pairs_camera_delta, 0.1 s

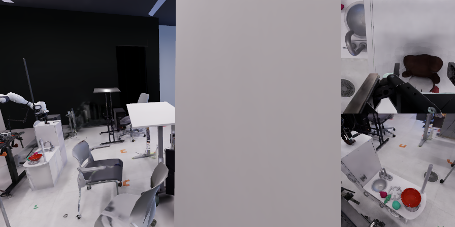R -2029 140 2791, 1 96 27, -34 -25 91, 70. Camera 1281, 0 -96 -26

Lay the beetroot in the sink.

position x=+9 y=-59 z=-29 rotation rx=-0.3 ry=+4.9 rz=+2.1 grip=+1
